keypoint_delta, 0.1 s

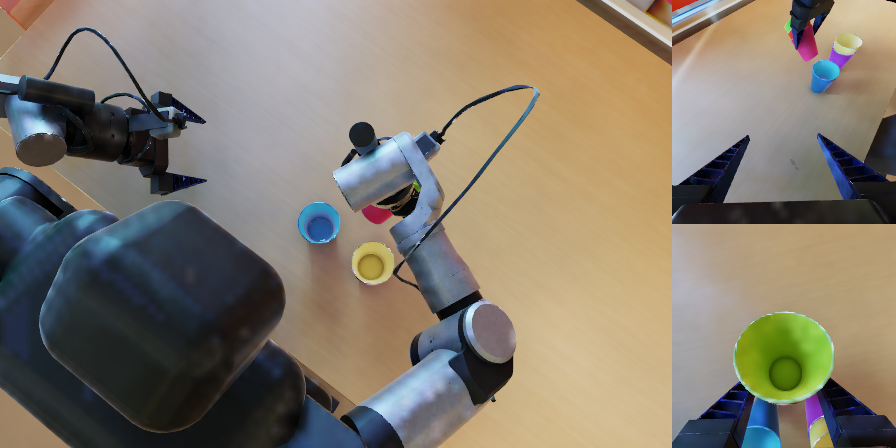R 97 1171 242, 16 97 15, 68 0 -73, 70. L -234 1101 303, 74 67 3, 4 0 -100, 103. Camera 1253, 0 99 16, 100 0 0

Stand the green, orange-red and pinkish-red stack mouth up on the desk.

R477503505503495501506494535 L500500500500500496500500505
